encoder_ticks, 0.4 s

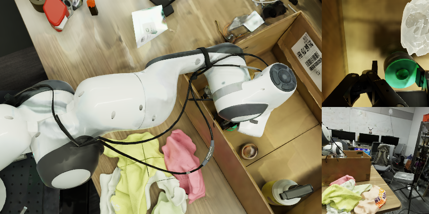R joints 27 74 -20 -47 17 109 72, 707 217 41, -16 -9 -98, 85 49 -18, 50. Camera 494 0 1089, 0 25 -97, 100 -1 0
2353,2892,1825,1513,2236,3285,2869,50

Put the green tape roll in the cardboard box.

2353,2892,1825,1512,2236,3286,2869,64
